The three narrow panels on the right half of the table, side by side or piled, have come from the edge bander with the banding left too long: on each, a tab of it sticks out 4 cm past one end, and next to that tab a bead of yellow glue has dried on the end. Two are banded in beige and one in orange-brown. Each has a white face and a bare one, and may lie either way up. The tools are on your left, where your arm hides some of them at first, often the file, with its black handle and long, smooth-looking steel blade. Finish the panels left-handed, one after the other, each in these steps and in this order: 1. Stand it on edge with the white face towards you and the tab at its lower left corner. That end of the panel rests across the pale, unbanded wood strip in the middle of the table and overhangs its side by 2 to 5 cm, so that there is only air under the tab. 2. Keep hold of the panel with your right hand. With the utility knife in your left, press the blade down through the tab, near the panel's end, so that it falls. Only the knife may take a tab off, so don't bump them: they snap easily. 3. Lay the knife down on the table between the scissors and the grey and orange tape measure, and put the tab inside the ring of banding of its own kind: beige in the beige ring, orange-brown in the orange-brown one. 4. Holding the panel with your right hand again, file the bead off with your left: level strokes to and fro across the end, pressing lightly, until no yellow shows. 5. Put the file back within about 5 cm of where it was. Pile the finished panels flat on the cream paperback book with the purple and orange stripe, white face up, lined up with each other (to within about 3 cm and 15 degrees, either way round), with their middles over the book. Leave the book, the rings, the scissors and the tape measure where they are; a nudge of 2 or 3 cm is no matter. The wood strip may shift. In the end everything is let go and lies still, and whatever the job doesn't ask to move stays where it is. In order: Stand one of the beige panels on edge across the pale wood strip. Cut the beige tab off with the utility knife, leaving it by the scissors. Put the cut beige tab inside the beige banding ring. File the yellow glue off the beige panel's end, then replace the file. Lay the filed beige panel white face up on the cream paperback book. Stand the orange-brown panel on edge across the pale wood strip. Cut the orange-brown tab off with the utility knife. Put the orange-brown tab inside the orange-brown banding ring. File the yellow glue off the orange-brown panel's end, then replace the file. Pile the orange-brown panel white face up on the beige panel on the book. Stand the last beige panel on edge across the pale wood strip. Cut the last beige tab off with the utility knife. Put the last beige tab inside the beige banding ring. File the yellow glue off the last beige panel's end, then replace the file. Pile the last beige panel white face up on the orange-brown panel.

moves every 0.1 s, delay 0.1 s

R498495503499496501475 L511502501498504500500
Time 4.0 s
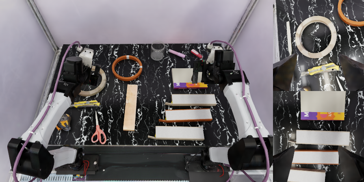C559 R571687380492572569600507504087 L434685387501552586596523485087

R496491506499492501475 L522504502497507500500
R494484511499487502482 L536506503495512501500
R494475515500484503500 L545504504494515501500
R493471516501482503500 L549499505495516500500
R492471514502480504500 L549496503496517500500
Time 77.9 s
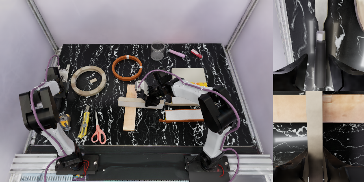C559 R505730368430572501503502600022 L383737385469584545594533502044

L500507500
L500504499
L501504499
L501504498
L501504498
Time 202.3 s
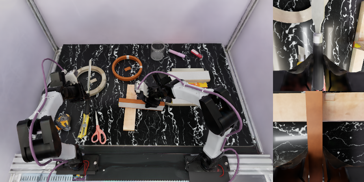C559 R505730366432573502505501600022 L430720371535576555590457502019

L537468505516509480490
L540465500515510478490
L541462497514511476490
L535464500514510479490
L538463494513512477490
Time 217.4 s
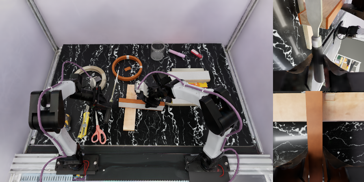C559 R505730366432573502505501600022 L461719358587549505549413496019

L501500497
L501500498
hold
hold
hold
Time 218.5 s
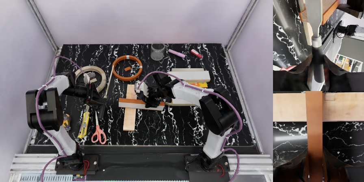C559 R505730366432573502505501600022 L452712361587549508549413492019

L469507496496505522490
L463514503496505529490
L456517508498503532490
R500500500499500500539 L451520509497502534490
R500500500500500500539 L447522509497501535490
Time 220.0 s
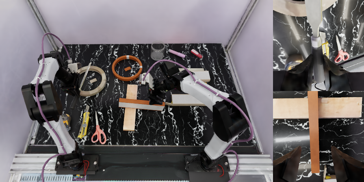C559 R510713367430571503505501600060 L415718375528596505595473488019

R506492495 L448505512500496528490
R505491498 L444505514501495530490
R503490500 L439505515501494531490
R503490501 L446504513502494528490
R503490502 L442507514502493530490
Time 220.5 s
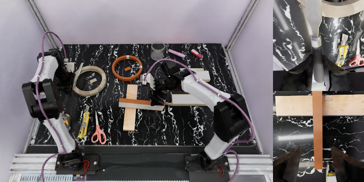C559 R511712365431572501504503600060 L403721378506600504599494489019

R503490502 L439508514503492532490
R502490502 L447506512502493529490
R501493501 L451515511502493526490
R500496500 L458520507502494523490
L462524505502494521490
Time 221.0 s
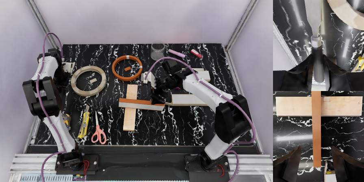C559 R512710365430572502504501600060 L392725382487599506599514492019

R501502499 L467520501500494518490
L471517501500494515490
L474513501501495514490
L476513499501495513490
L478513497500495513490
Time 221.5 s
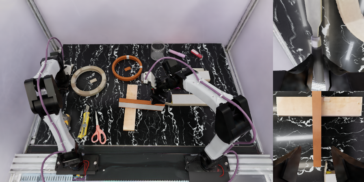C559 R512710365430572502504501600060 L389732384481598507598520493019

L478513497500495512490
L478512498500495512490
L478509496500495512490
L479510495499495512490
L479511493498495512490
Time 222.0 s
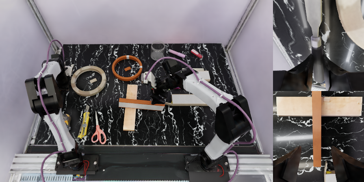C559 R512710365430572502504501600060 L389735385480598509598521493019

L480509492498495512490
L480508491497495511490
L480505491497495511490
L480504490497495511490
L480504490497495511490
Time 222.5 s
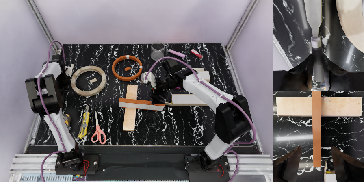C559 R512710365430572502504501600060 L388737385480597510598521494019

L480504490497495511490
L481503491497495511490
L484501492497496510490
L487499494498497508490
L491498496498498506490
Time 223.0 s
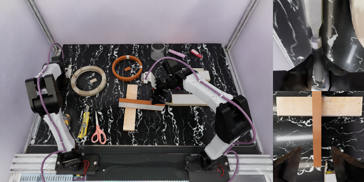C559 R512710365430572502504501600060 L385738384474596508596526496019

L494497498499499504490
L496497500
L499498501
L500498501
L501498501
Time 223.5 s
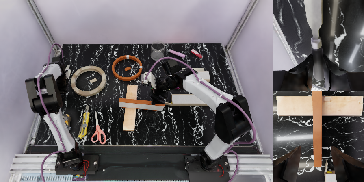C559 R512710365430572501504502600060 L383738383469595506595531497019

L501498502
L501499502
L501499502
L501499502
L501499502
L501499502
L501499502
R501497501498503500527 L501499502501500499521
R503494502496506499527 L501499502501500500521
R507489503492513497519 L501496502501500500520
R510484505488518496500 L501494502
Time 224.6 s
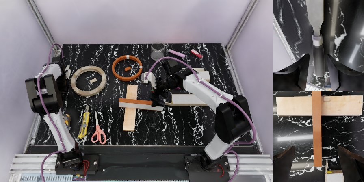C559 R512710365430572502506503600086 L383738383469595506595531497038

R511482506486522495500 L502480501
R512483507486523494500 L503465501
R511491503488519494500 L504463500
R512495501487519493500 L506455498
R512496502488519493500 L508450496500501499500
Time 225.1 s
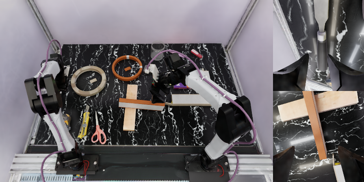C559 R515705367433574506526516595087 L383732384469595506595531497039

R511495504489518494500 L509451495
R512494506488521494500 L518460496500506495500
R513495506487523493500 L528472494499511492500
R514494506485526493500 L539485495499518488500
R514495506485527493500 L546491499500523485500
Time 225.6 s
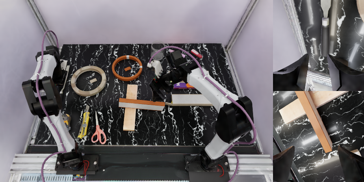C559 R518702367437577510546526585087 L385720384472596507596528494039

R514496506484528493500 L549495501501526484500
R514498506484529493500 L550499498501527483500
R514497506484529493500 L550502495500527483500
R514497506485529493500 L551502495501528482500
R514496506485529493500 L551500495502528482522
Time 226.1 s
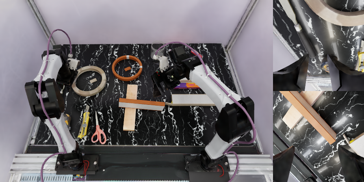C559 R521699369444582516570535563087 L400719385491599512594512470039

R514495506485530494500 L551499495504528482522
R514495506486530494500 L552498494505528482517
R514495507486530494500 L552497494505528482500
R514494507487530494500 L553496495507528482500
R514494507487531494500 L553496495507528481500
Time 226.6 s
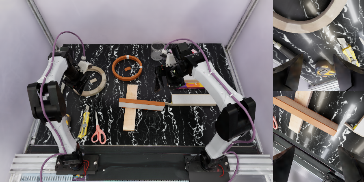C559 R525695370452586520586540532087 L416720383513598513583496444062

R515494507487531494500 L553495493508528481500
R515494507487531494500 L553494492508528480500
R516494508488531495500 L553493491509528480500
R516495507489531495500 L553491489510528479500
R517495507489531495500 L554490488510528479500
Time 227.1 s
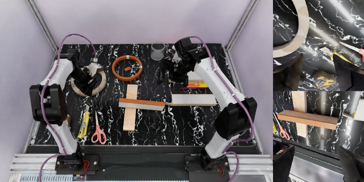C559 R528691372461589524591541498087 L431719381534593511562486423062

R517494507490531495500 L554489486510527478500
R517493508490532495500 L554487485511527478500
R517494508490532495500 L553487483511526477500
R518495508491532495500 L552485482511526477500
R519495508491532494500 L552483481512525476500
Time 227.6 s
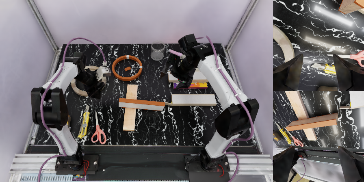C559 R532686374469591527585539464087 L446717376554584506536484408062

R520495508492532494500 L551482479512525476500
R520495508492531494500 L548482478511524476500
R517499506494525495500 L539484482510519480500
R517500505494522495500 L535488485508516482500
R516501505495520495500 L532491485507513484500
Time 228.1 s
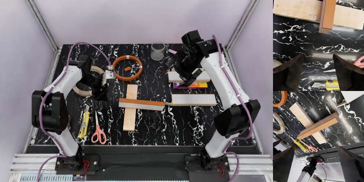C559 R536682376478593529569536437087 L459713371570572500511489401062

R516500505495518494500 L531492486506512485500
R515500506496516494500 L528493487505510486500
R513502505497512494500 L522492490505508488500
R512504504497510494500 L519494492504506490500
R511504503497508494500 L518496492503505491500
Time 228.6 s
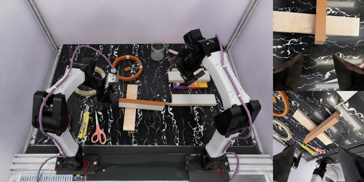C559 R538681377482594529558534426087 L465713369576565496501493400062

R511503503497508494500 L518499492502505492500
R511503504497507494500 L518500491502504492500
R511503504498507494500 L518500492501504493500
R510504504498506494500 L516499492501503493500
R509505503498505494500 L514496493500503493500
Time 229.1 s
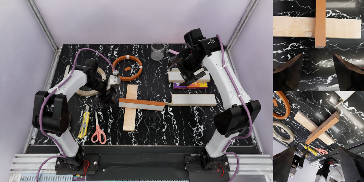C559 R539680377484594529554533423087 L468715369576564496498496400062

R509505503498504494500 L511496492499502493500
R509505503498504494500 L510495491499502494500
R508504502498503495500 L510495491499502494500
R506503501499502496500 L510496491498502494500
R503501500 L509495492499502494500
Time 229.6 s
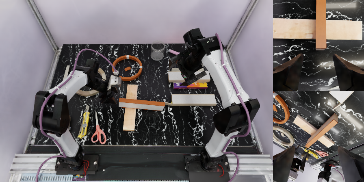C559 R540681378489595528552530420087 L469715369577563496498497400062

L507495495499501495500
L504496497500501497500
L502498499
hold
hold
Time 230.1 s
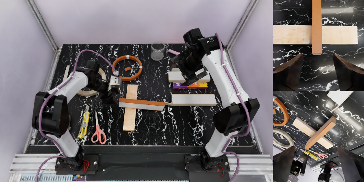C559 R541682378491596528552529420087 L471714367580559495496496400062

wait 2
L501510501
L504519501500498501500
L511532501
L517540502500497501500
L519534506501497501500
